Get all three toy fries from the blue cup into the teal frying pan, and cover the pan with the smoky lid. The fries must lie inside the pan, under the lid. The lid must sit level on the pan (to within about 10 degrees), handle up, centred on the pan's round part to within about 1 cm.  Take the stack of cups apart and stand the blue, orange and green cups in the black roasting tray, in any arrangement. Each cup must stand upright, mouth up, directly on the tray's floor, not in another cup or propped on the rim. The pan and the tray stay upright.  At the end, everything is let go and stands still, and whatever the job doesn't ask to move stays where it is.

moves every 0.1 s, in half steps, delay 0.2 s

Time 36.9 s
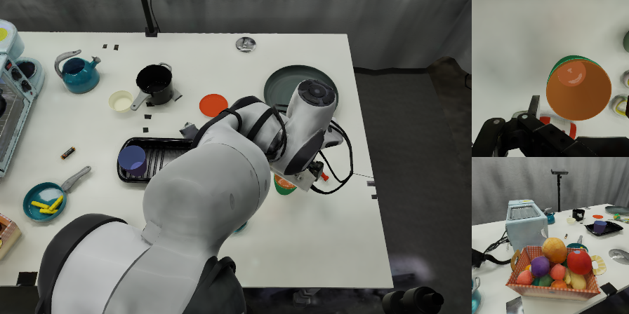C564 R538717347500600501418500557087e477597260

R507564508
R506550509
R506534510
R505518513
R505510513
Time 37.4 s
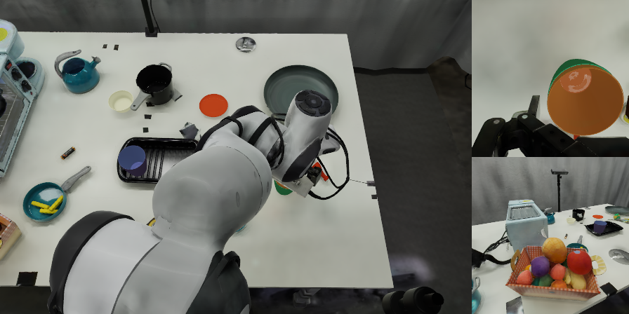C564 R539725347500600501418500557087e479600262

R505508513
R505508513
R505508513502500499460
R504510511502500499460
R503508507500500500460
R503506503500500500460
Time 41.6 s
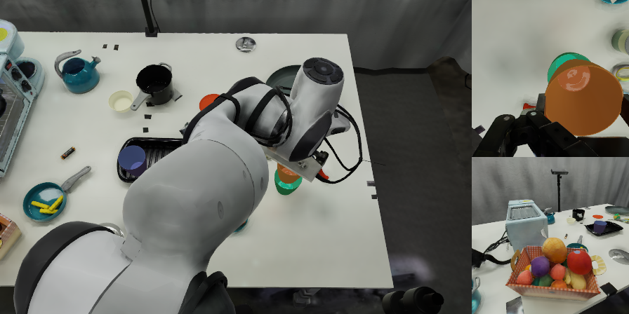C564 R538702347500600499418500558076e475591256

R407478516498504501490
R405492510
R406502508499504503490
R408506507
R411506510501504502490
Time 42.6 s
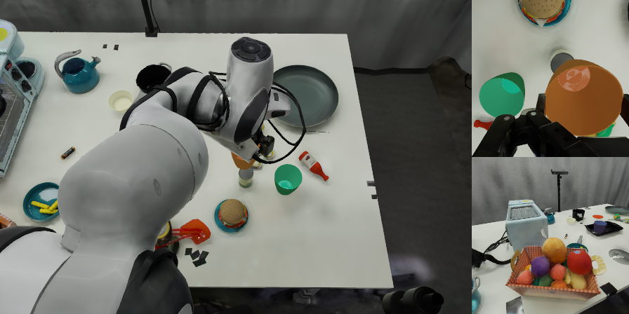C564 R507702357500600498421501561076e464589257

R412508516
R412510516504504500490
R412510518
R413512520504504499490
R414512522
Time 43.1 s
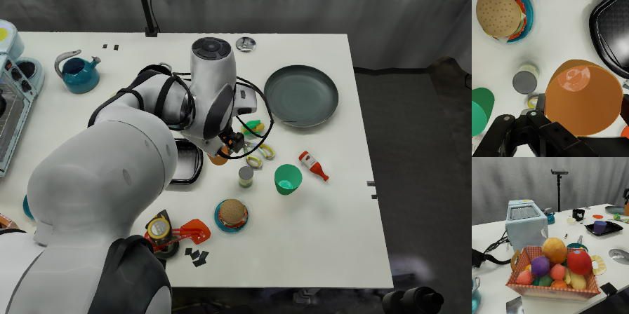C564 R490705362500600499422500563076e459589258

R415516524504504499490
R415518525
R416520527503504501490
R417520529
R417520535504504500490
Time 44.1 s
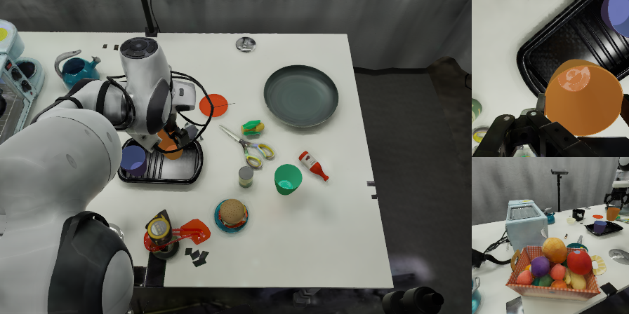C564 R456711369500600501425500566076e448593262

R460544535
R478544530
R489538526
R494534522
R494524517
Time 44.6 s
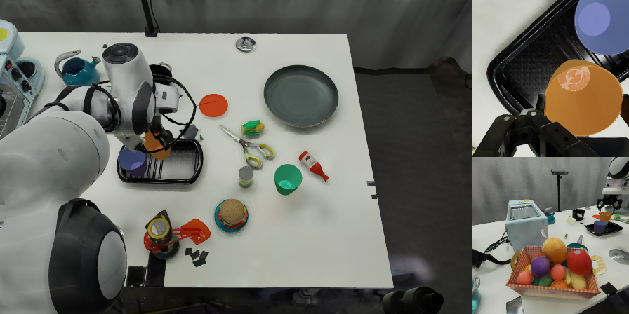C564 R447719373501600500426501567076e444599266

R495518515
R495516515
R494516513
R494518513501502504490
R494520513
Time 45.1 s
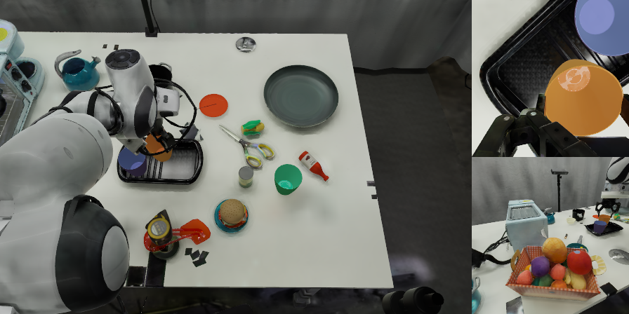C564 R447724373502600500426501567076e444602268

R494516513
R493510514
R493506514
R493502514
R494500513
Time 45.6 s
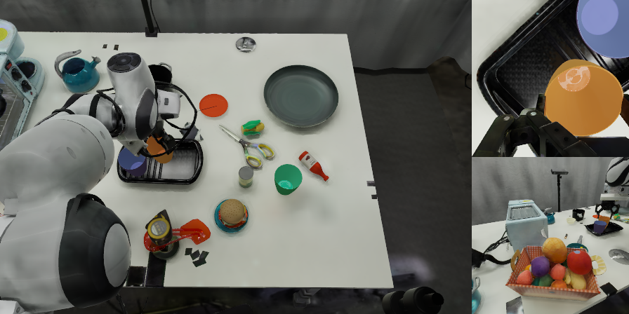C564 R447726373502600499426502568076e444604269

R494500513
R496502510
R497502508
R497502503
R496502501
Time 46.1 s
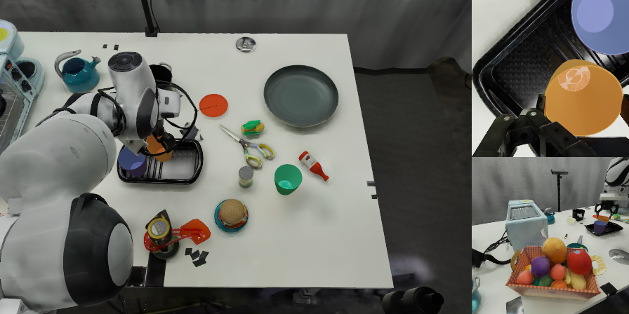C564 R447726375501600500427500568076e444604269

hold
hold
hold
hold
hold
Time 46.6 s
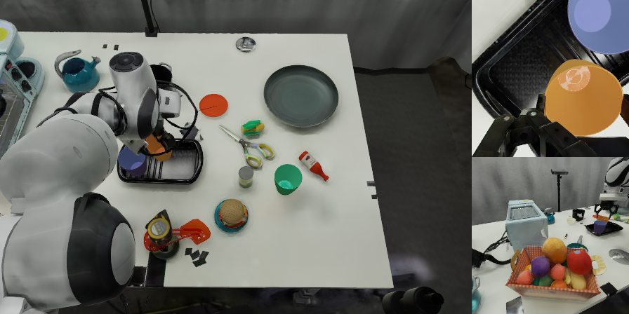C564 R447727375500600501427499568076e445605270

R500498500499500498514
R500498500499500498511
R499498498499500498511
R501500497499500498506
R501474497
R503448497
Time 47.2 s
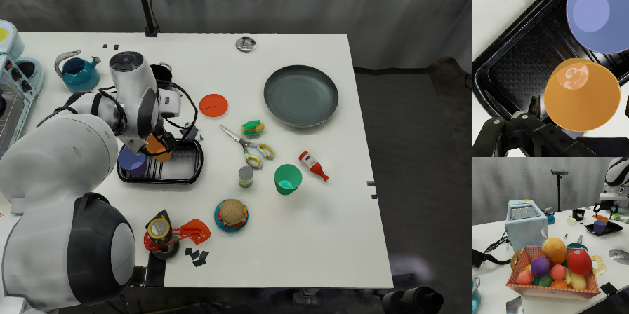C564 R446727375500600501427499568087e445604270

R529438486499498498500
R554436474
R579446460495496498500
R593460448494494500500
R597472442494492500500
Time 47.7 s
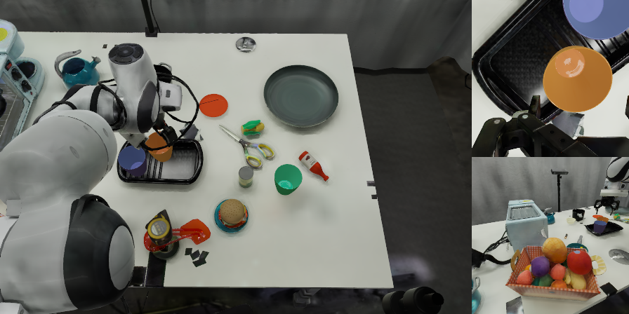C564 R449720377500600503427498569087e446602268

R596478440494492500500
R591480442494492500500
R587482443496492500500
R585484444496492501500
R586484446496492501500
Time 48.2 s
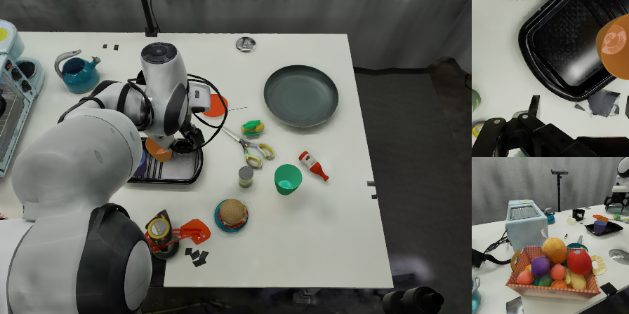C564 R468717372501600502426499567087e452598266

R587484448498492501500
R585484449498492501500
R584486451499492503500
R584486451501492502500
R585486453501492502500
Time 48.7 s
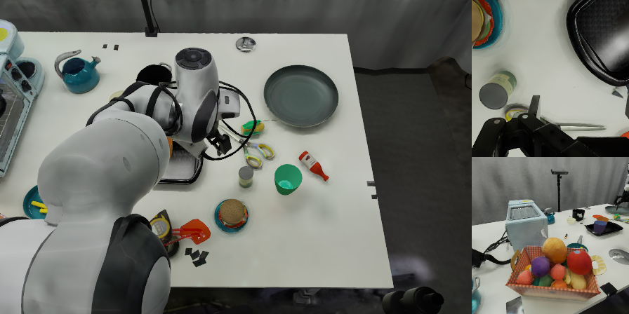C564 R485716366501600500424501565087e458596264

R585486453501492502500
R583486454501492502500
R582488456501494502500
R582488456501494502500
R582488456501492502500
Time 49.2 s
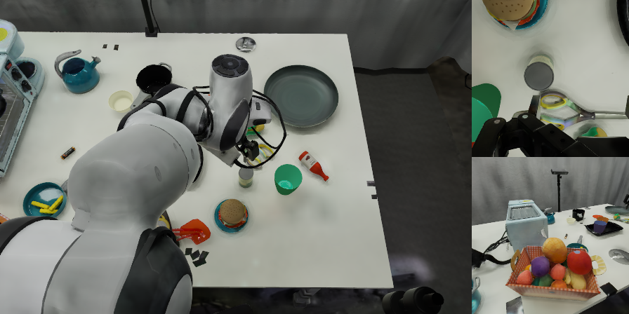C564 R502715361501600500423501563087e464595262

R582490456501492502500
R582490458501492502500
R583492460501492502500
R582494463501492502500
R556496473501494502500
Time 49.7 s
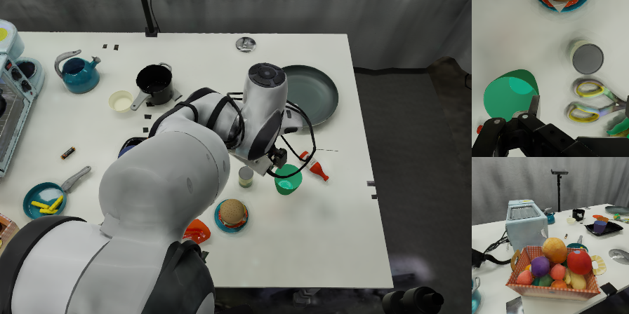C564 R519715355501600500421501562087e470595260

R552500479
R547504483499494503500
R548508485498494501500
R538508487498494501500
R532514487498494501500
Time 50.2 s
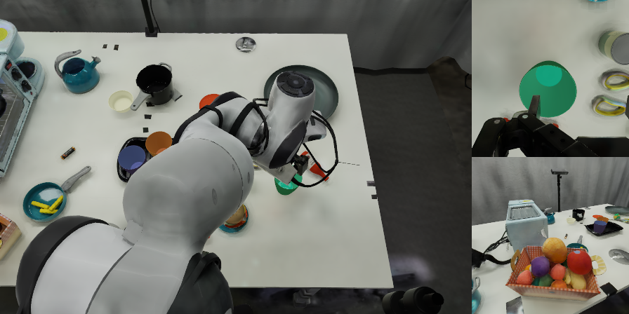C564 R530715350501600501420500560087e474595259

R526518490499494503500
R522518491
R523518493
R521516494
R520514496
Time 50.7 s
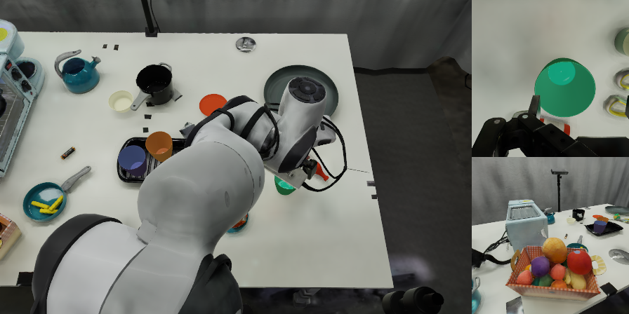C564 R535717348500600500420500559087e477597260

R520514496
R518512497
R514508498
R511504500
R509502501
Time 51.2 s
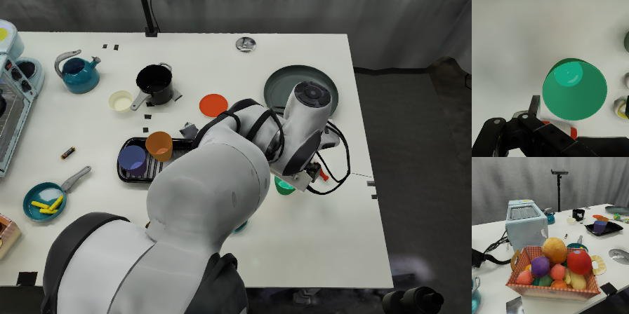C564 R538720347500600499419500559087e478598261

R507502501
R507502501
R506502500
hold
hold
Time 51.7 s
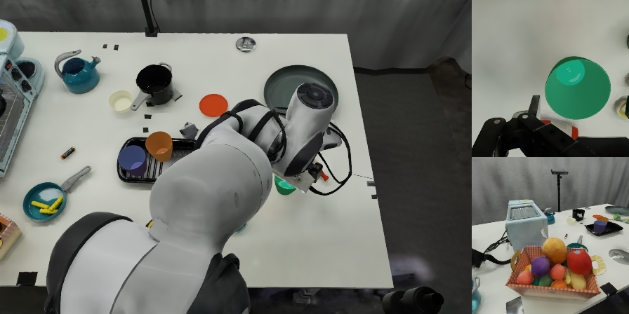C564 R539720347500600500419500558087e478599261

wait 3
R499510503
R501522504502498499500
R502536506
R502548506
R501554504
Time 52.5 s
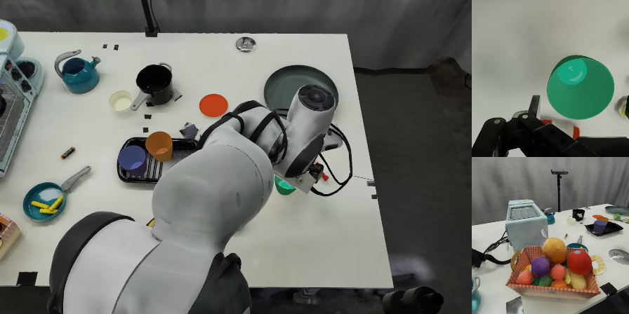C564 R539722348500600501418500558087e479600261

R501554504
R501536504
R501518504
R501504504502500499460
R500496504502500499460
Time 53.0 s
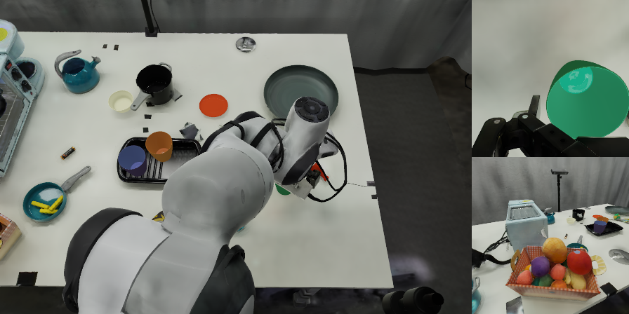C564 R540731348501600500418500557087e480604264

R499496503502500499460
R497498499500500500460
R499498496500500500460
R499498496500502500460
R499498496
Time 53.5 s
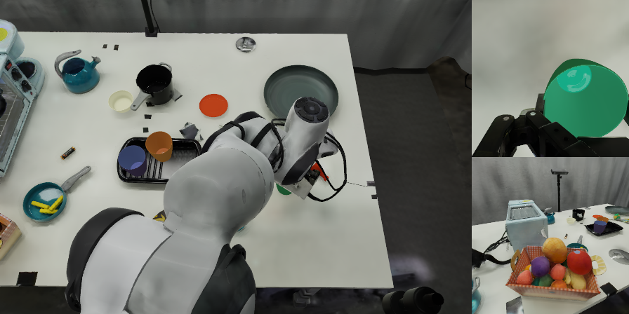C564 R540731349501600501418500557077e480605264

R499498496
R497498497
R497498497
R494490491496500501490
R491484484494500502490
R487458479493500503490
R485436474489500504490
R489414478493500503490
R496402484
R500426483
R500456478493500499490
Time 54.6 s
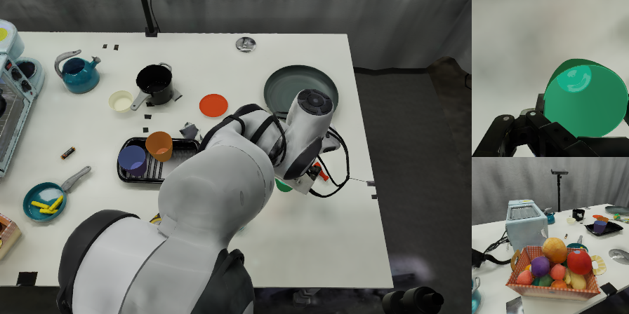C564 R539723349499600501418498557077e480601262

R498484475493502499490
R500500474491500499490
R501502476490500497490
R503498480492500497490
R500496485493502499490
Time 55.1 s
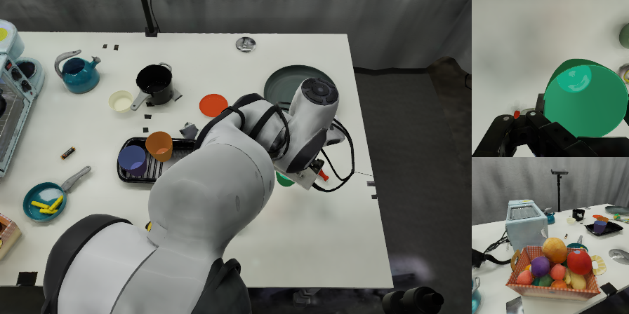C564 R539716349499600502418498557077e479597260

R498496490
R498494494
R497496499
hold
hold
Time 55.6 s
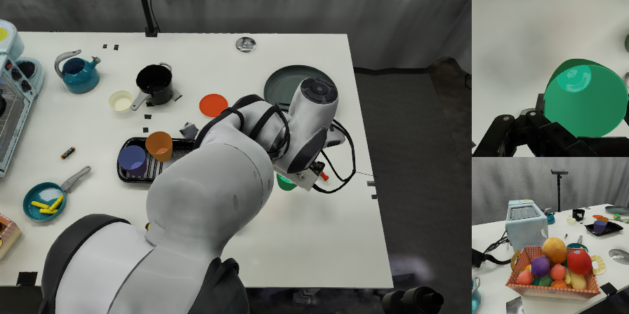C564 R539716346499600499418500558077e478597260

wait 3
R494486502500490500490
R486472503502482499490
R463462509502468499490
R438458512503458501490
R417466514501454502490
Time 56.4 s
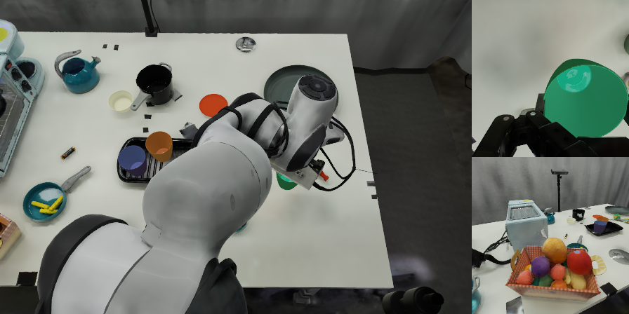C564 R538714347500600498416501554077e477596259

R406474514501454502490
R405486515501454502490
R406492514503456501490
R409498515503456501490
R412500516504458500490
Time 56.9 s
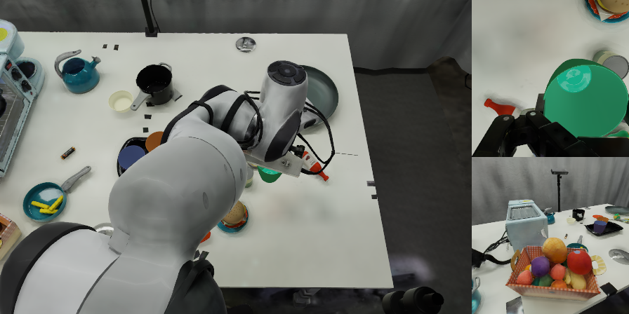C564 R524709350501600498405502531077e472591257

R415502519506458500490
R416504521506458500490
R415504524507460501490
R415504525507460501490
R415504525509460501490
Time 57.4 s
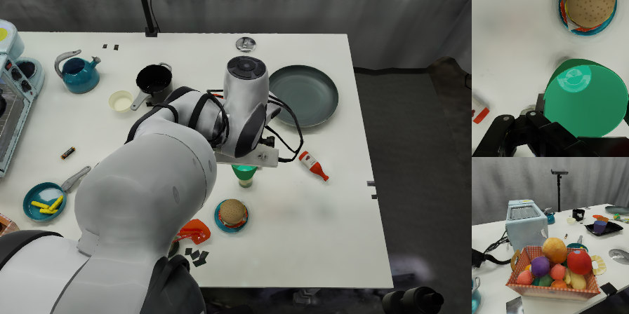C564 R506709352501600497400501508077e467588255

R415504525508460499490
R415504525508460499490
R413504526507458501490
R414506528507458501490
R416508527507458501490
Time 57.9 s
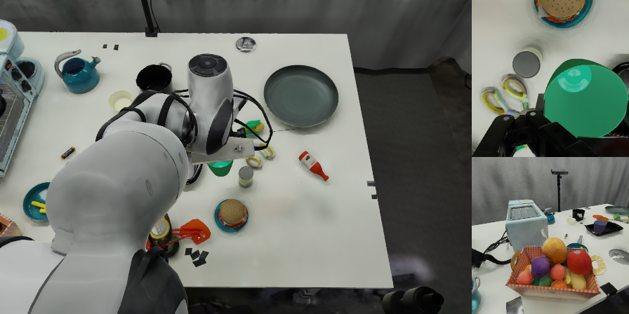C564 R489710355501600497401501485077e463587255

R419514528509456501490
R418520531507456501490
R420528532507454501490
R422538536507452501490
R435554537508452503490
